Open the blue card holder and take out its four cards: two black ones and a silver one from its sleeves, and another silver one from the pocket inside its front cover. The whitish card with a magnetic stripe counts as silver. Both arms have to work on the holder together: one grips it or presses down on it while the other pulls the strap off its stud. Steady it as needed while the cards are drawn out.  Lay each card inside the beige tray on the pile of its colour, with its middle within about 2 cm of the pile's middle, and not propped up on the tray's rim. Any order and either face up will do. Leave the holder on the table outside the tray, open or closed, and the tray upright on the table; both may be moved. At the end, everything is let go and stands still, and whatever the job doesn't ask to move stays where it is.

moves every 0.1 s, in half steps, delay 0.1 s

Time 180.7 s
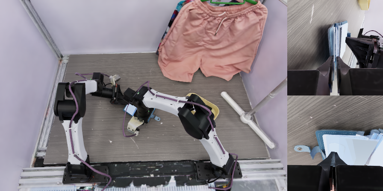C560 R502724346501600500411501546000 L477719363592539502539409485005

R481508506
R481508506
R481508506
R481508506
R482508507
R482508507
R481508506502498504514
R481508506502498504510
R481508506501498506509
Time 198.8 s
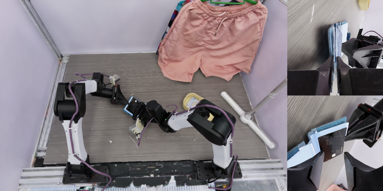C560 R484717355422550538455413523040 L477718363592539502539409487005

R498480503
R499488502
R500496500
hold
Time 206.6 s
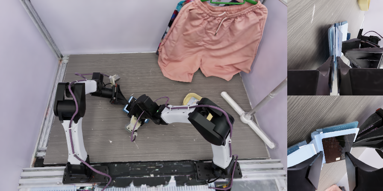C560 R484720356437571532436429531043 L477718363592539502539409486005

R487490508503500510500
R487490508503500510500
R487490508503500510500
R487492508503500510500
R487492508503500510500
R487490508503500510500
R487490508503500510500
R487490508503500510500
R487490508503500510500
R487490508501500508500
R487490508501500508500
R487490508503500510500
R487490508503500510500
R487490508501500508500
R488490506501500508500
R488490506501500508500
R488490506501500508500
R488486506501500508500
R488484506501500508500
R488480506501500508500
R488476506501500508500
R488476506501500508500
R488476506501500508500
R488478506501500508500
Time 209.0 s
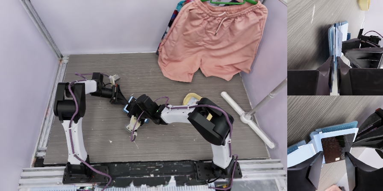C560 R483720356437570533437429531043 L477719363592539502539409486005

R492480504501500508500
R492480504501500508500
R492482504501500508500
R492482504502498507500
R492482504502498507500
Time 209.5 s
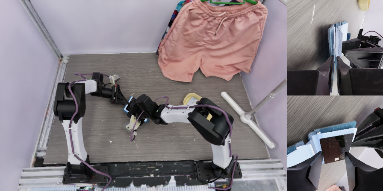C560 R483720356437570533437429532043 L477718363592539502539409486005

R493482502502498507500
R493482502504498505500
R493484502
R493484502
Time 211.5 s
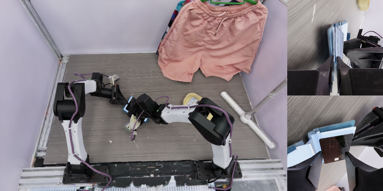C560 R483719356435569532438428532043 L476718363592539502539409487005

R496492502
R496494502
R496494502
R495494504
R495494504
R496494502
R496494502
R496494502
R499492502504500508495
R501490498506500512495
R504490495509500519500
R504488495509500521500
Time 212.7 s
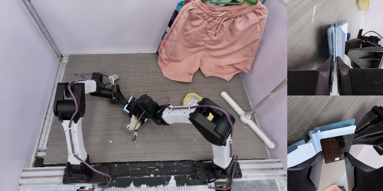C560 R484719356435568533439427531041 L476718363592539502539409486005

R502488497507498520494
R502494497506498519494
R504498498504498518495
R504498498505498521500
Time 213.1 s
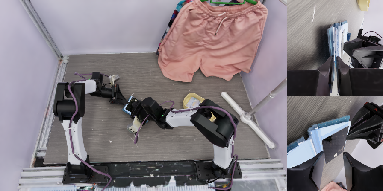C560 R484716355429559538447419525037 L476718363592539502539409486005

R506502495501498518500
R512512491499498514500
R510518493496498509500
R508520496494498505500
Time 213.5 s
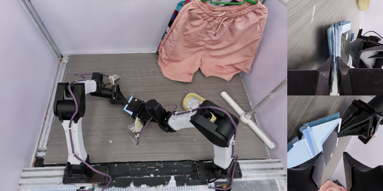C560 R484713356423550541455413520036 L477718363592538502538409487005

R505522496490498503500
R505524496490498500500
R508526496490498500500
R508526496491498498500
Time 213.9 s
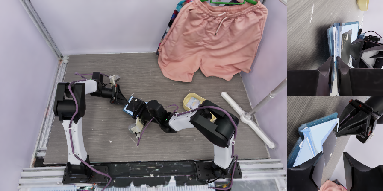C560 R484712355422547541457412519036 L477718363592538502538408487005

R508526496491498498500
R505526496492500497500
R505526496494500495500
R505526496495502494500
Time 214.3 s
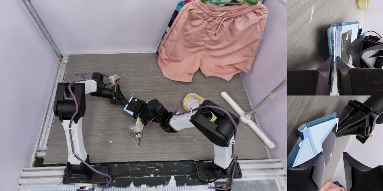C560 R484712355420546540459411520036 L477718363592538502538408487005

R505526496495502494500
R505524496495500494500
R505522496495500494500
R507522498495500494500
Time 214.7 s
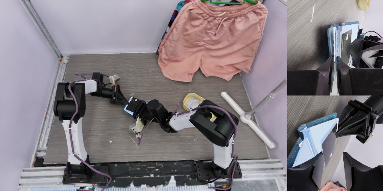C560 R484713355420545540459411520036 L477718363592539502538409487005

R505520496495500494500
R506520495495500494500
R507518498495502494500
R507516498495502494500
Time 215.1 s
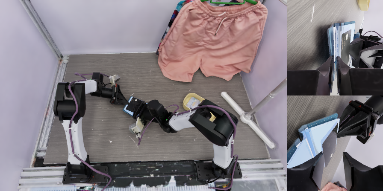C560 R484713355420546540459411520036 L477718363592539502538409486005

R507514498496502495500
R507512498496502495500
R504512498
R504510498
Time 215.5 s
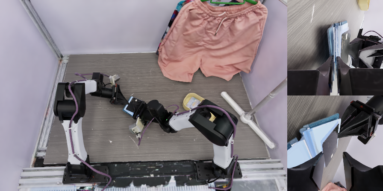C560 R484714355421546540458411520036 L477718363592539502538409486005

R504510498
R506510499
R504510498
R504510498
R504510498
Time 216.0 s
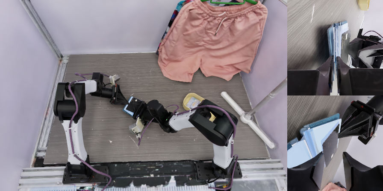C560 R485714355421547539458412520035 L477718363592539502538409486005

R504508498
R506508499
R504506498
R503504500
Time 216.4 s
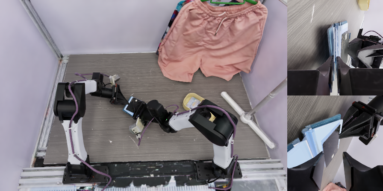C560 R485714355421547539457412521035 L477718363592539502538409486005

R503504500
hold
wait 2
R504500498504500505490
R504500498505500511490
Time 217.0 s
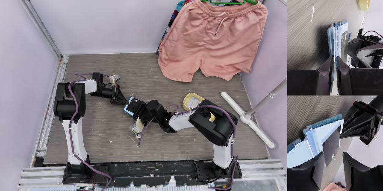C560 R485715355421548539457412522034 L477718363592539502538409486005

R507498498508498516492
R507492498510498520500
R508490496512498521500
R507486498512498524500
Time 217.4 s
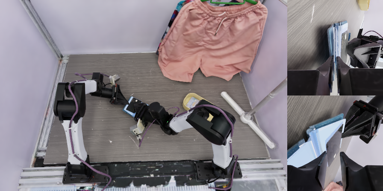C560 R486716354420544541461410519025 L477718363592539502538409486005

R504484498512498524491
R504482498511498525491
R502478497512496524494
R504474498511496525500
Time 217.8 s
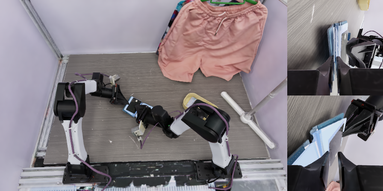C560 R486716354417536543468407516017 L477718363592539502538409486005

R502474497512496524500
R504476498512496524500
R504478498512496524500
R507476498512496524500
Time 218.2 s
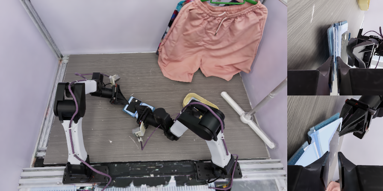C560 R486716354414527544476404512017 L477718363592539502538409486005

R507476498510496520500
R507476498508496516500
R506478499506496512500
R506482499504498508500
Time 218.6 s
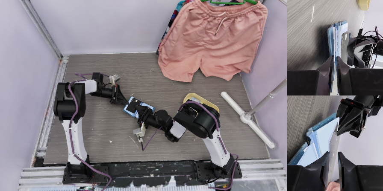C560 R486715353413520544482402509017 L477718363592539502538409486005

R507486498504498505500
R507490498504498505500
R504490498
R503490500
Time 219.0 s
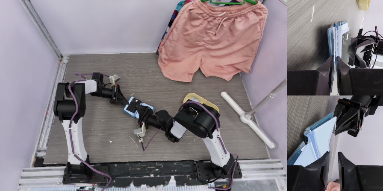C560 R487714353412519544484402509017 L477718363592539502538409486005

R502490501
R499492502
R499492502
R499492502
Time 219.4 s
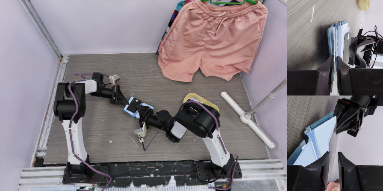C560 R487714353412518544484402508017 L477718363592539502538409486005

R499492502
R499492502
R499492502
R499492502
R499492502
R499492502
R500492500
R503492500
R506490499
R507490498
R506490499
R503490500
R502488501
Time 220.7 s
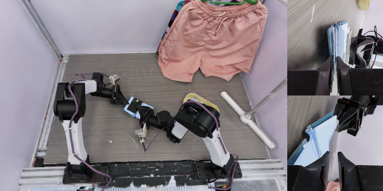C560 R488714353412518544484402508017 L477718363592539502538409486005

R502488501
R502488501
R502488501
R500490500
R499490502
R499490502
R499490502
R499490502
R499490502
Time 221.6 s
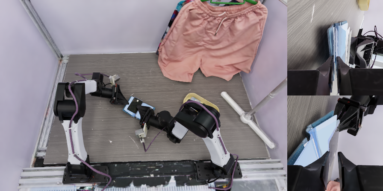C560 R488714352412518544484402508017 L477718363592539502538409487005

R499490502
R499490502
R499492502
R499492502
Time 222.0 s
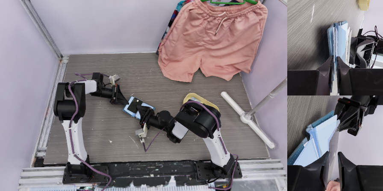C560 R488714352412519544484402509017 L477718363592539502538409487005

R499492502502500501484
R499492502502500501484
R499490502503500502490
R498486503
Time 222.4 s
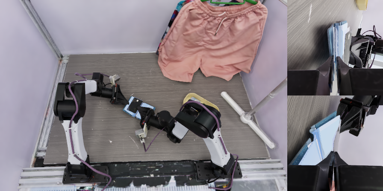C560 R488715352412520544483402510002 L477718363593537501537408487005

R498488503
R498488503
R498488503
R498488503
R498488503
R498488503
R498488503
R498488503
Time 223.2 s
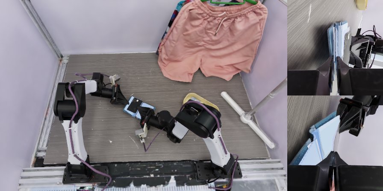C560 R488714352412520543483402510002 L477718363593537501537408487005

R498488503
R498490503
R498490503
R498490503
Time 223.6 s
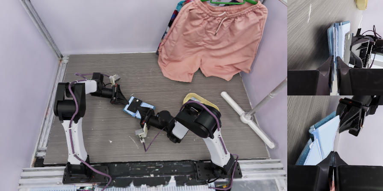C560 R488714352412519543483402510002 L477718363593537501537408487005

R498490503
R498490503
R498492503
R498490503
R498490503
R499492502
R497492500
R503492500
R508494496
R508494496
R512494494
R517496490
R517496490
R521498488
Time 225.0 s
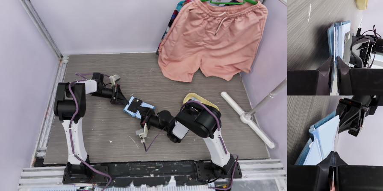C560 R489714352412519543483402509001 L478718362593537501537408486005

R522498487
R519496487
R514494488 L501494498
R510494490 L501494498
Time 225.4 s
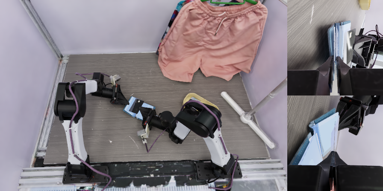C560 R491715352412519543483402508000 L477719363592539502539409485006

R510494490 L501494498
R510494490 L501494498
R510494490 L501494498
R506494492 L501494498
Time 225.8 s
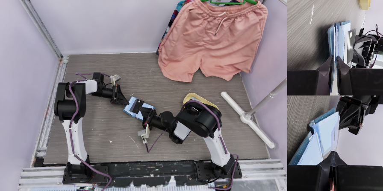C560 R491715351412519543483402508000 L477719363592539502539409485006

R502494494 L501494498
R500494497 L501494498
R498494496 L501494498
R497494498 L501494498
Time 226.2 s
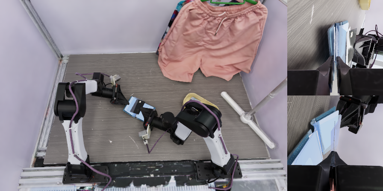C560 R492714351412519544483402508000 L477719363592539502539409485006

R498494499 L501494498
R500494500 L501496498
R500494500 L501496498
R500494500 L501496498
R500494500 L501496498
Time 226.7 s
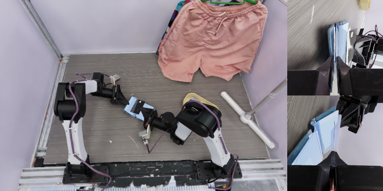C560 R492714351412518544484402508000 L477719363592539502539409485006

R500494500 L501496498
R499496502 L501496498
R499496502 L501496498
R499496502 L501496498
R497496500
R499496502
R508494496
R519494491
R528492486
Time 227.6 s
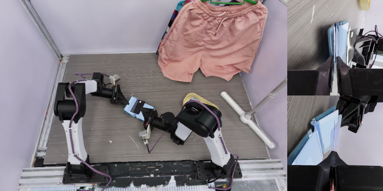C560 R493714351412518544484402508000 L477719363592539502539409486006

R530492482
R532490484
R532488484
R529488484
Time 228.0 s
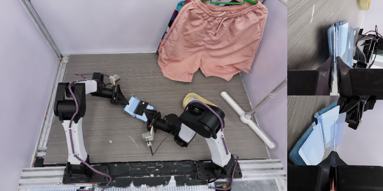C560 R497714348413519545483402509000 L477719363592539502539409486006

R519490487
R514490488
R514490488501496506500
R515488486501496506500
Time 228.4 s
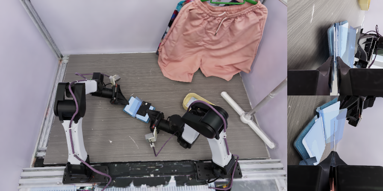C560 R501712347413519545483402508000 L477719363592539502539409486006

R519498484
R519514481496496499500
R517522480494496498500
R512522484494496498500
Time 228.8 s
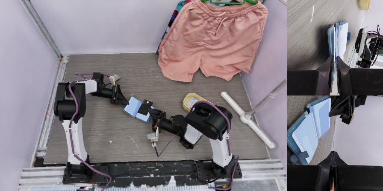C560 R503708346412515545486401505000 L477719363592539502539409486006

R508520486494496498500
R505520489494498498500
R505522489494498498500
R505522489494498498500
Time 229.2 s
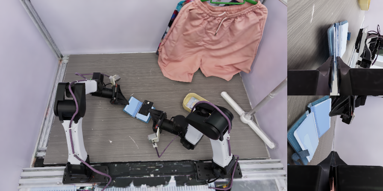C560 R503708346412515545486401505000 L477719363592539502539409486006

R505522489494498498500
R504520491
R502516494
R501514496
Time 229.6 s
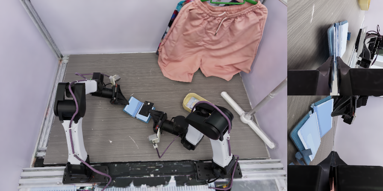C560 R504709345412516544485401506000 L477719363592539502539409486006

R501512498
R501510498
hold
hold
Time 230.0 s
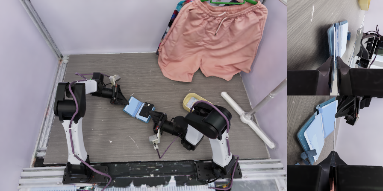C560 R504711344412518544484402508000 L477719363592539502539409486005

R500494503
R500494503
R499494502
R499494502
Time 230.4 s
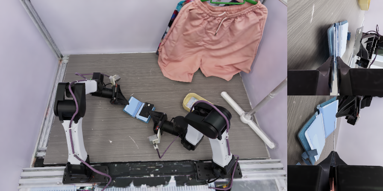C560 R504712345412518544484402509000 L477719363592539502539409486005

R500492500
R500492500
R500492500
R507482500497502490500
R516472502490502480500
R523466502482504467500
R531502498469506448500
R536560492453506429500
